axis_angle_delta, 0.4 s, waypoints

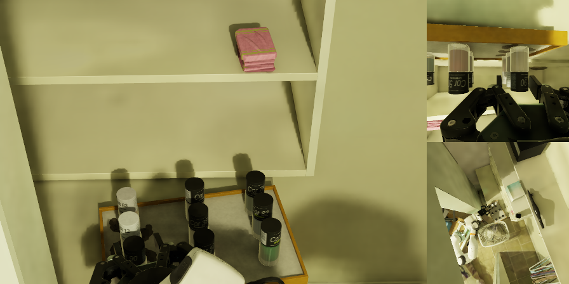R 649 -242 876, 85 -40 -33, 43 90 0, 46. Camera 169 65 1504, 57 -52 -63, -68 -74 -1

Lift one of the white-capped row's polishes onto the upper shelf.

position: 0.4 0.4 -0.1; rotation: 0.08 0.00 1.00 0.8; gripper: 0.0
